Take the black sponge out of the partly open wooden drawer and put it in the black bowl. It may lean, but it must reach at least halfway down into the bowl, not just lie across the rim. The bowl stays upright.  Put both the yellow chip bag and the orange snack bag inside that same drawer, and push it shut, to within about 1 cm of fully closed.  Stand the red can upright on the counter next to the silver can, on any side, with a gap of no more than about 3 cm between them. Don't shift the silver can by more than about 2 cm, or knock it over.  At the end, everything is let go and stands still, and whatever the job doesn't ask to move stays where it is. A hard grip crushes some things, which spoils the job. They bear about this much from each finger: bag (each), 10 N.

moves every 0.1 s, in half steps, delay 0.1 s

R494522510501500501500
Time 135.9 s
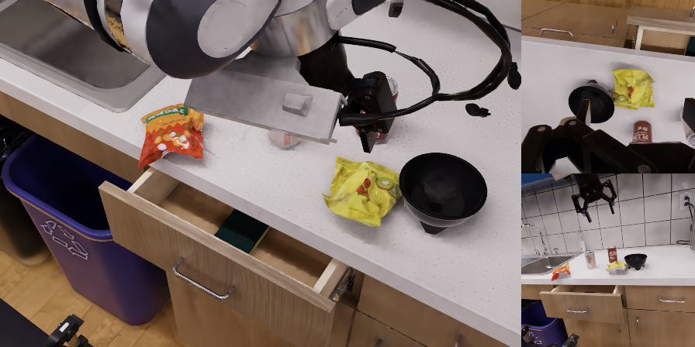C549 R514623369527595512413519546087e408533286

R486546519503502503500
R474586538505504507500
R462618555509506511500
R456642568511508512500
R452654572512508513500
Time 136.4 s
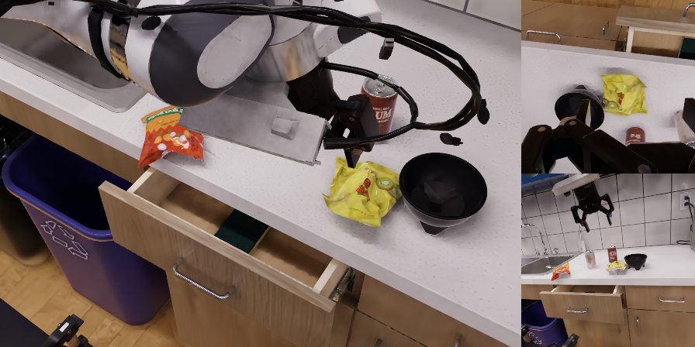C549 R510635374525596514413516546087e411533291

R452660575511510515500
R452660575511510515500
R459662570509510514500
R464664567509508511500
R476670554506506508500
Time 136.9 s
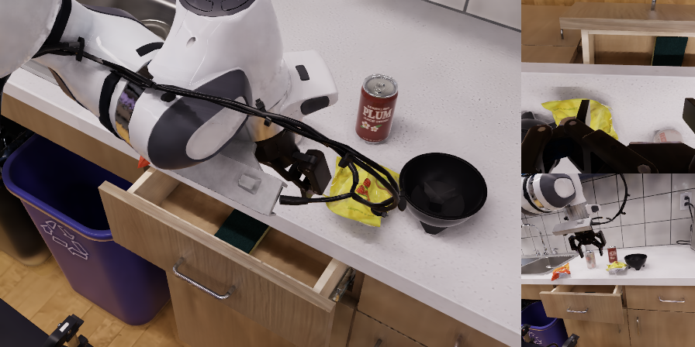C549 R500664386516597520414504551087e424533308

R485676541503504505500
R497672527
R510664519
R519640514
R523618513
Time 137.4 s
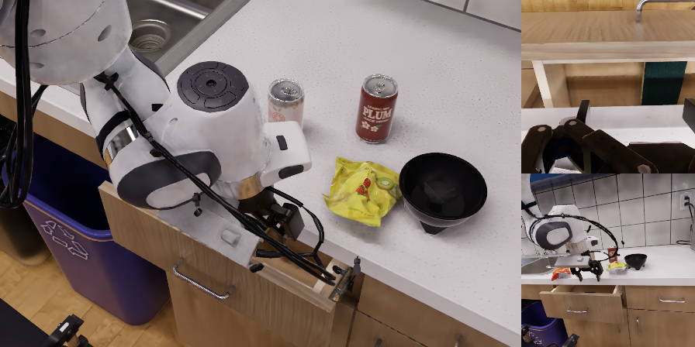C549 R494694391513597521415500553087e439543332

R522594514
R518578516
R515550516
R512528513
R512510513
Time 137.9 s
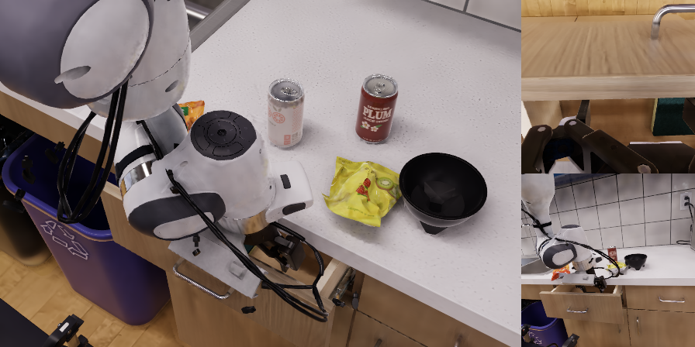C549 R496710391513597520416500553087e453553340

R511500512
R510496509
R509496508
R509498505
R506500502
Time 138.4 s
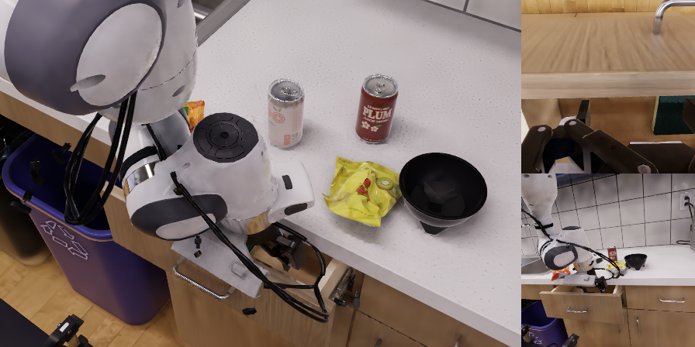C549 R496711392513597521415500553087e455555340

hold
hold
hold
hold
R494500492
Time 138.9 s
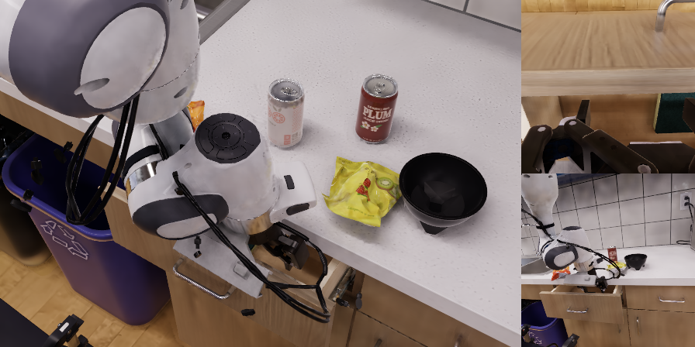C549 R497711393514597521415500553087e456555340

R491500484
R484498475
R480498466
R473498455
R466496448495498503500
R449496422488498508500
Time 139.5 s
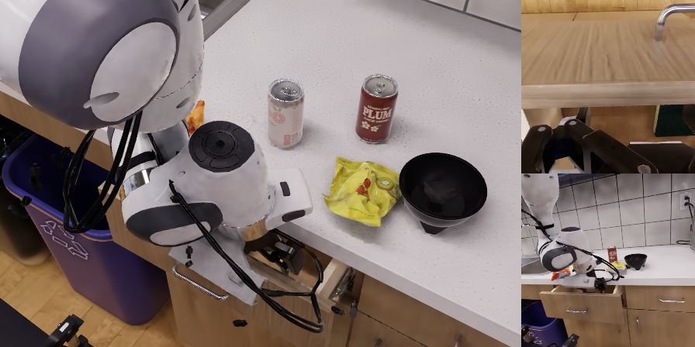C549 R496711390514596522416500554087e457555338

R433498395482498511500
R415496366475500516500
R401496346473500519500
R394494336470500522500
R391490337471500520500
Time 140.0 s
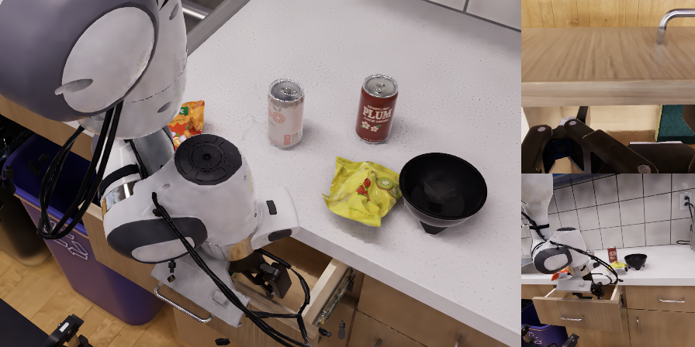C549 R488712378510598515415501553087e454552337

R402488354473502519500
R412484374478502515500
R430484428484502512500
R447482475491504510500
R456484538495502506500
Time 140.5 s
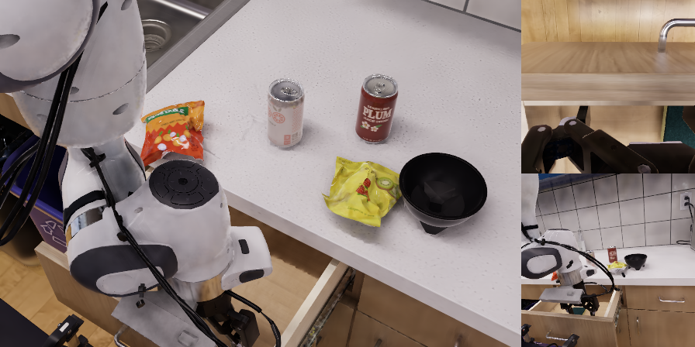C549 R476713358502600501414501552087e446547337

R460486587
R462490624
R463496644
R472502625499502504500
R483508597
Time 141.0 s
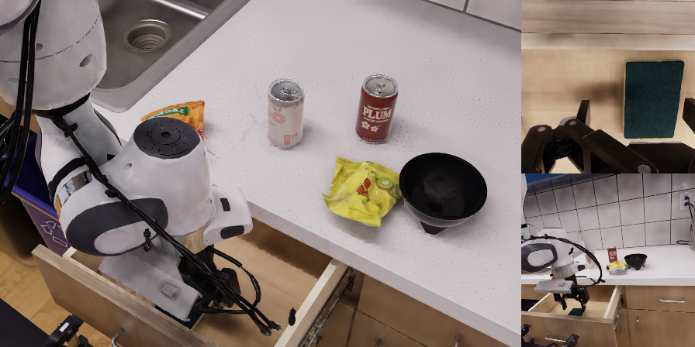C549 R470712376501600502414500551087e436547343

R495510551495502503500
R503508518493502502500
R504506498493502502500
R502502491495504503500
R497500492495504503500
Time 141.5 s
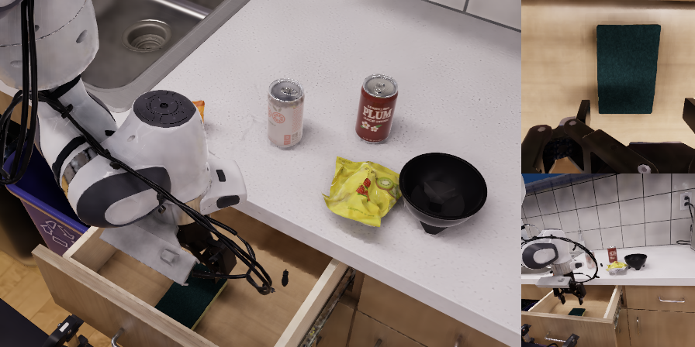C549 R469713386502600502414500550087e432550348

R495498493495504503500
R497496495
R497496497
R496496499
R497496500
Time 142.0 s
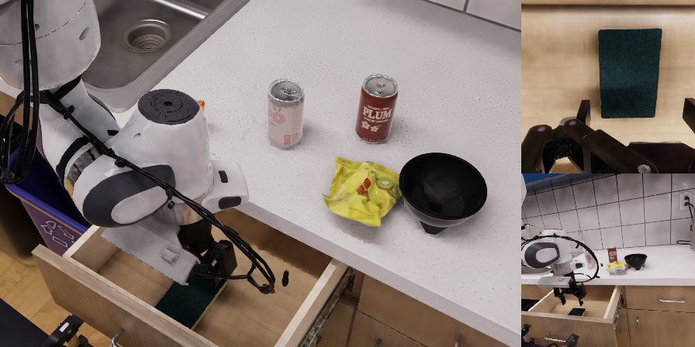C549 R468713385500600500414501552087e432550349

R497496500
R499496499
R500496500
R500496500
R500496500
R500496500
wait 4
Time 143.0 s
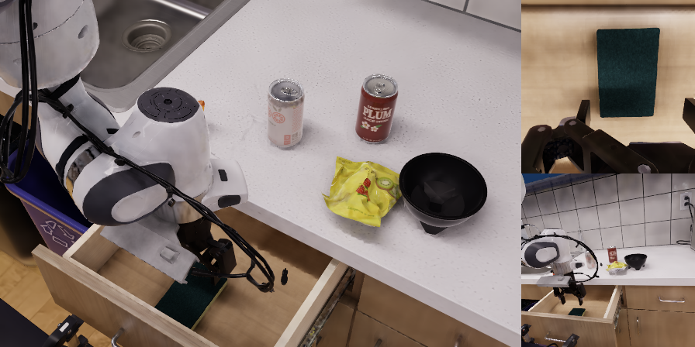C549 R468713386500600500415500552087e432550349

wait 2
R500534497
R503566497
R504590498
R509608502
R512590508
R511568512
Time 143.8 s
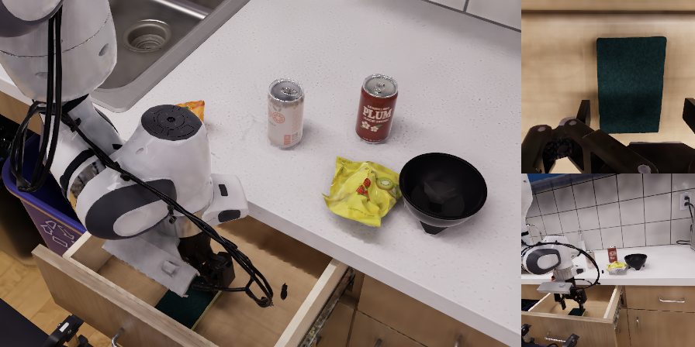C549 R468720384499600499414500552087e437554352

R508544515
R507526517
R505518515
R505518512
R505518507
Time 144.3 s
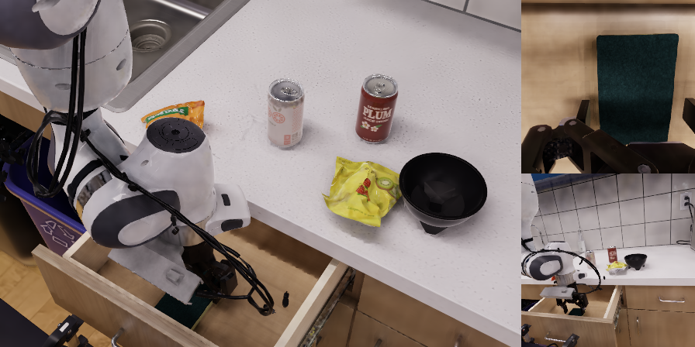C549 R468725385499600499414500552087e440559356

R503516503
R503510500
R501504501
hold
R499496501
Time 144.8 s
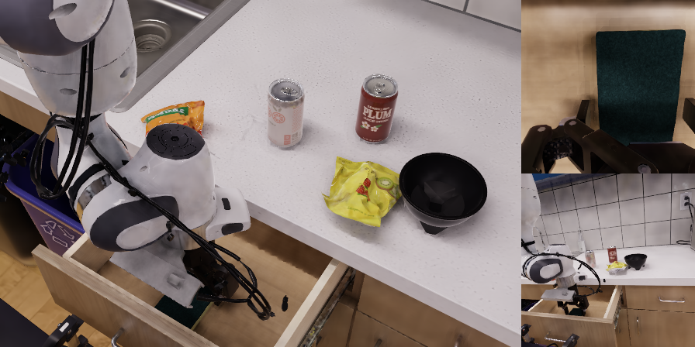C549 R469728386500600500414500552087e442562357

R499494499
R499496499
R499496499
R499496499
R499496499
R499496499
R499496499
R499496499500500500460
R499496499500500500460
R499496499500500500460
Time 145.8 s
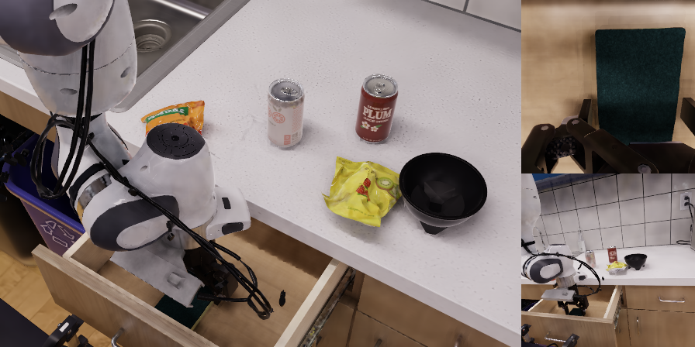C549 R469728386500600500414500552080e442562357

R499496499500500500460
R499496499500500500460
R498496496499500501460
R498496496499500501460
R498498496499500501460
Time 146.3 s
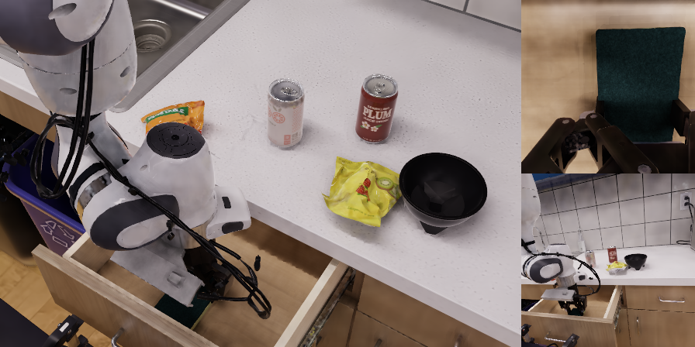C549 R469728386500600500414500552061e442561357

R498498496
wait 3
R500476500502500504490
R501452499503500505490
R507406495511500512490
R512370492517498517490
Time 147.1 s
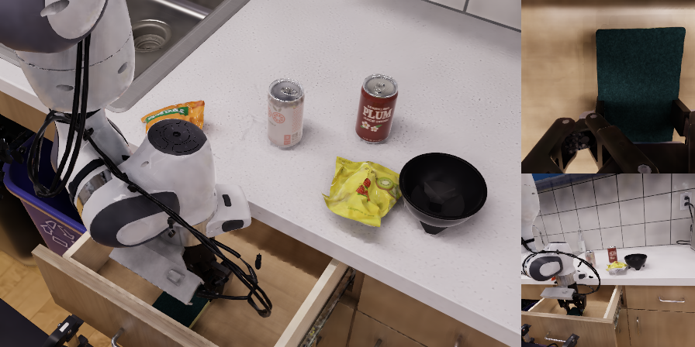C549 R468725386499600500415499552061e441558354

R519338488517500507490
R523318483517500496490
R514318481512500484490
R504326480509502478490
R493358483506504481490
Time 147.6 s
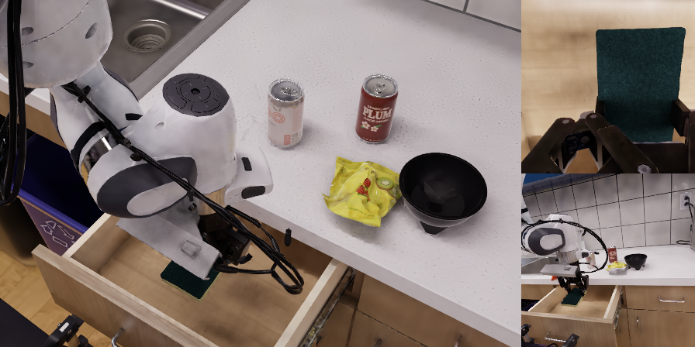C549 R475698385499600509414494551061e434541332

R489388485506504484490
R491432489505504491490
R497464495502504494490
R500486500
R502496504
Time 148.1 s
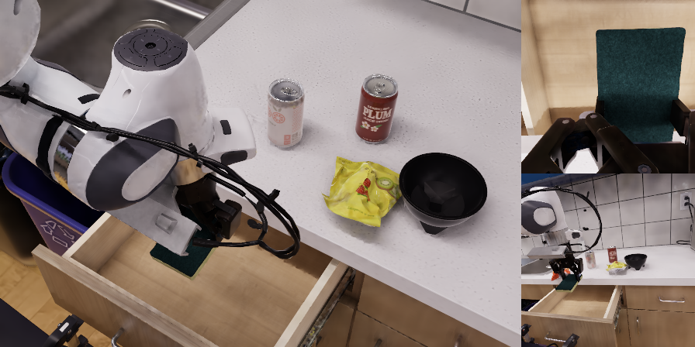C549 R474681382506599512415499552061e424533312

R505500507
R506500508
R506500508
R506500508
R506500508
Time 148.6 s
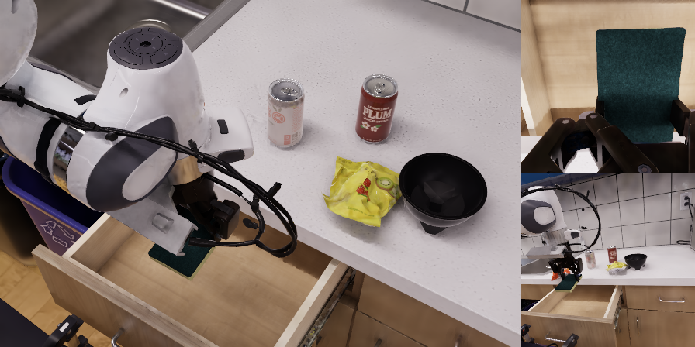C549 R474681382507599511415500553061e424533311

R505500507
R506500505
R504502504
R503502503
R501504501
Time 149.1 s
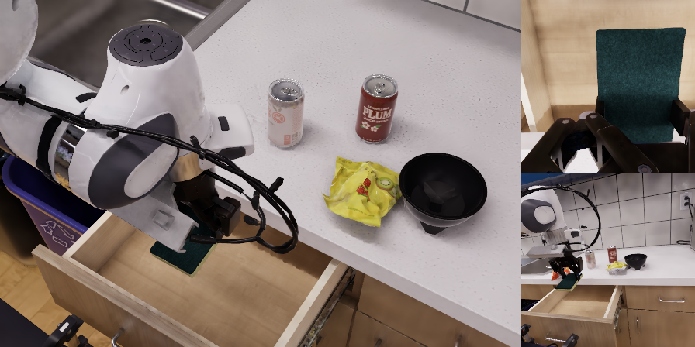C549 R474680383507599512415500553061e424533311

R500504500
R500504500
hold
hold
hold
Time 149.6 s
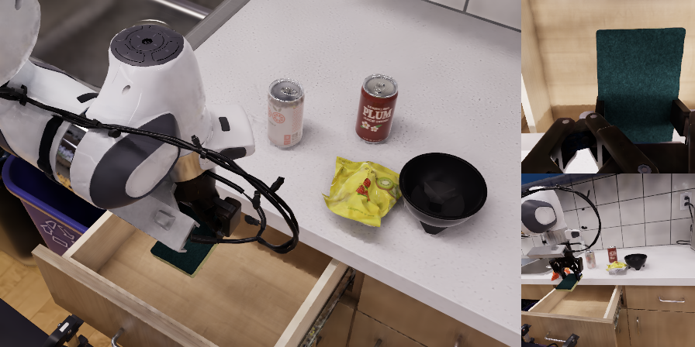C549 R474681383507599511415500553061e424533312

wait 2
R516478503504504496490
R532456509509510492490
R566422519516518485490
R595392523523524480490
R629392526526526477490
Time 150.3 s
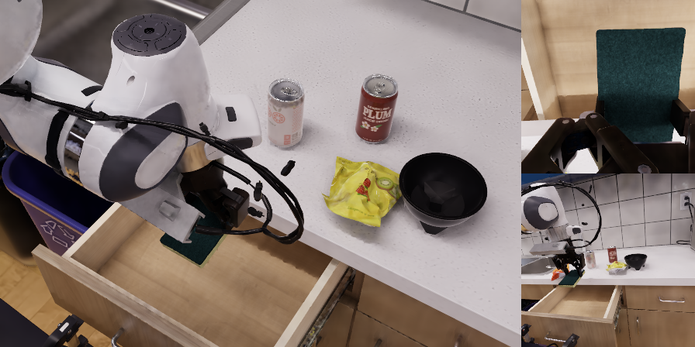C549 R480676386512598514418501557061e424533311

R652404528526526477490
R668432531523524477490
R676458533520522480490
R684480537517520481490
R690494542516520482490
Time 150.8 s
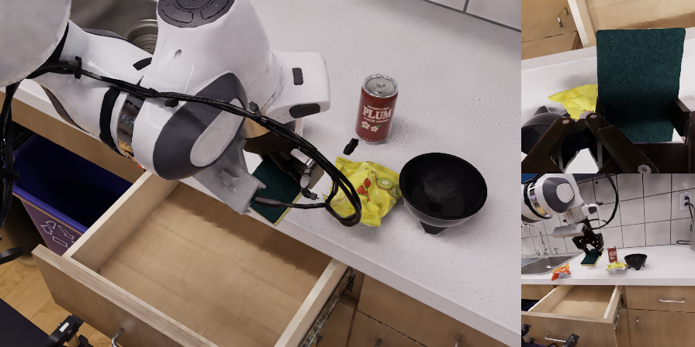C549 R507659391528593526429502570061e426533309

R694500546515518484490
R698500548516518482490
R697498549516516482490
R696498551516516482490
R677498545515514484490
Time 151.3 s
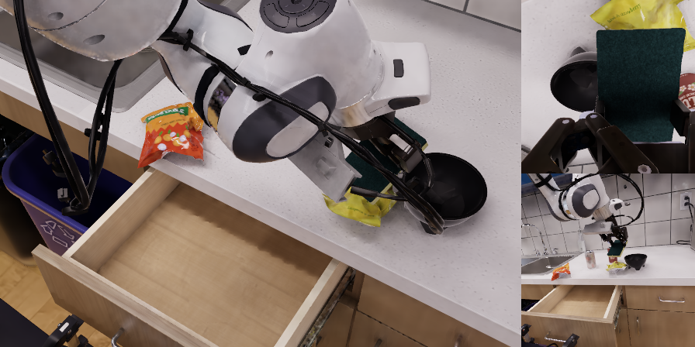C549 R538657397540587530438502578061e437539323

R661500541515514486490
R631514533513512488490
R608526529512510489490
R569556519508506491490
R537580509505502494490
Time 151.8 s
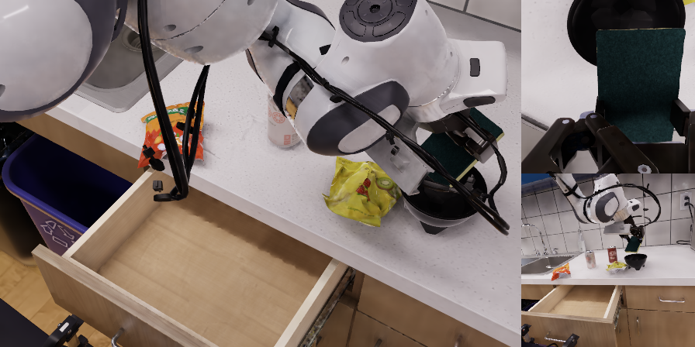C549 R565658403549581532445500584061e453549333

R519588503504500496490
R511582499
R513550498
R514522499
R514502499
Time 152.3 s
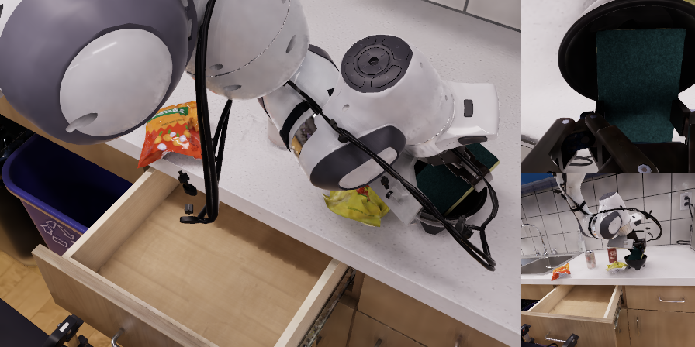C549 R567672404550580532446500584061e461557337

R511492499
R510492498
R507494495
R504496496
R503498497
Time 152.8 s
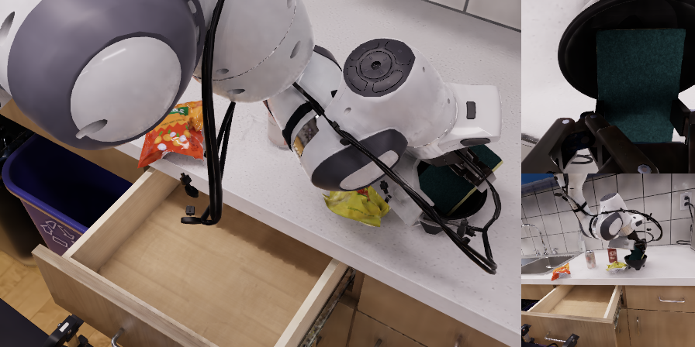C549 R569672404551579533446500584061e462558337

hold
hold
hold
R499502499500500500526
R499502499500502500526
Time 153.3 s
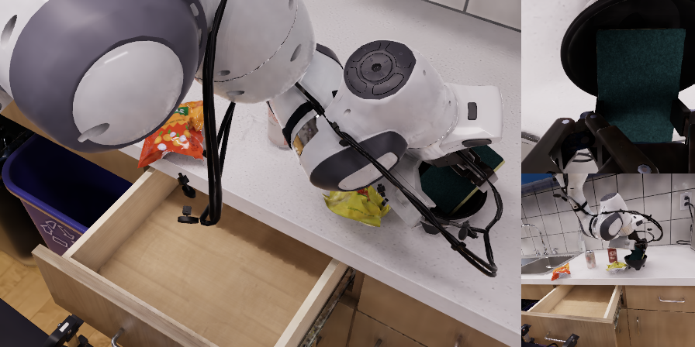C549 R569672404551579533446500584061e462558336

R499502499500502500526
R499502499500500500519
R499500499500500500511
hold
hold
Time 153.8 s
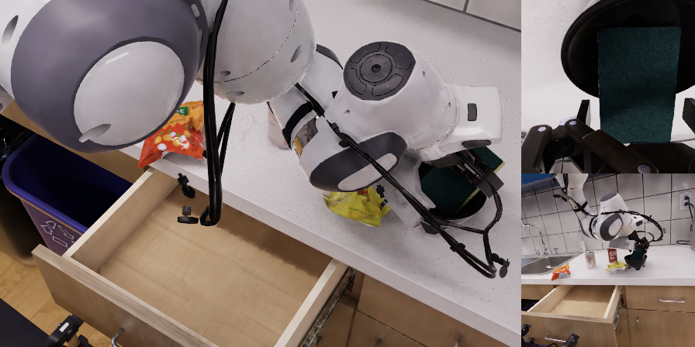C549 R569672404552579533446500584087e462557336

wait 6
R493472496
R487444491
R473408495497498503500
R459380495493496507500
R433396524481484521500
R414420552472476531500
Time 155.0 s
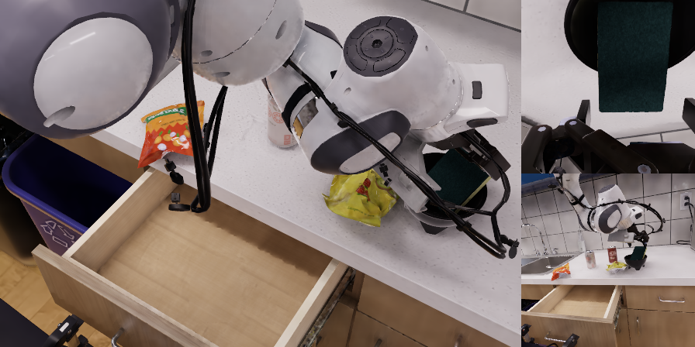C549 R569664404552578534445501584087e458554335

R396452587459466544500
R398476612449460548500
R407488623444456552500
R421494628441456549500
R449504612450462538500
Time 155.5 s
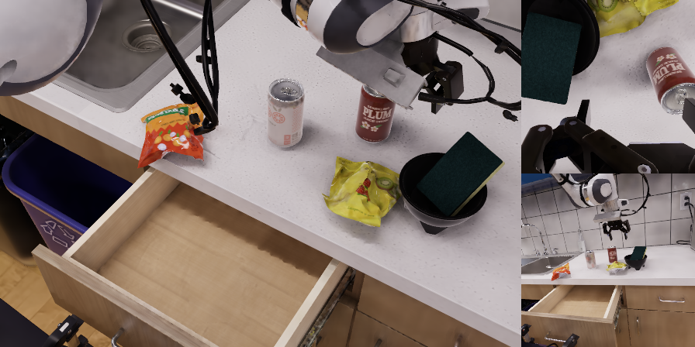C549 R545653423518596520425500566087e449550338

R472512595458468529500
R499518561471480517500
R517514532481488507500
R526508510487494502500
R523498499490498499500
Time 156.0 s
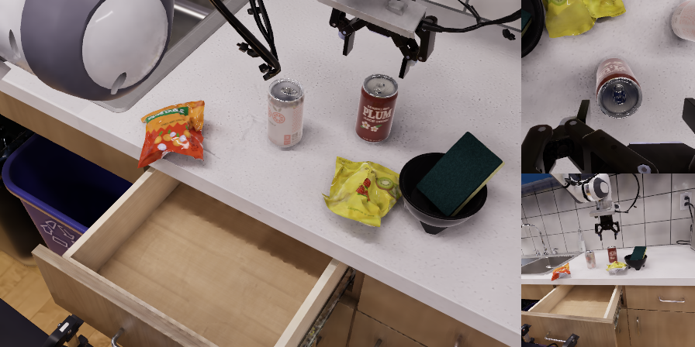C549 R537654437500600504415497553087e455563350

R518492492490498499500
R514490491491500498500
R511492494494500498500
R508496497
R504500498
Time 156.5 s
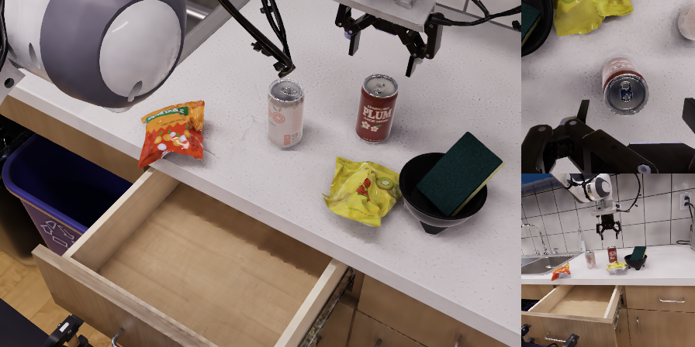C549 R539654437500600501414499551087e457566352

hold
hold
hold
hold
hold
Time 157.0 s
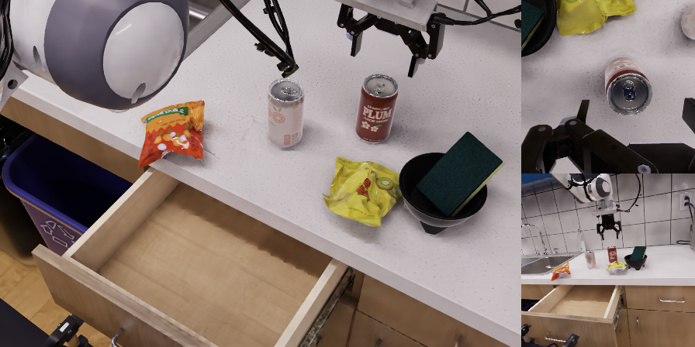C549 R540654437500600500414500551087e457567352

R502522504
R505546510
R506578511
R509600514
R508600515
